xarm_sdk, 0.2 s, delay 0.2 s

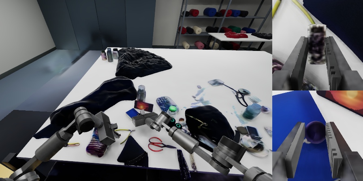R 745 -22 69, 78 26 -57, 31 -95 0, 19. L 538 114 114, 22 -38 -90, -92 -38 -7, 15. Base. Camera 140 -1 763, 79 1 -61, 1 -100 0
right.set_servo_cartesian([744.6, -22.2, 68.5, 180.0, -55.2, 18.3])
right.set_gripper_position(180)
left.set_servo_cartesian([537.5, 114.3, 114.1, -175.8, -25.7, -69.4])
left.set_gripper_position(139)
base.move(0.0, 0.0, 0.0)

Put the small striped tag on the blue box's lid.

right.set_servo_cartesian([744.9, -20.4, 70.1, 180.1, -55.3, 18.6])
right.set_gripper_position(107)
left.set_servo_cartesian([537.3, 114.1, 114.1, -175.9, -25.7, -69.4])
left.set_gripper_position(79)
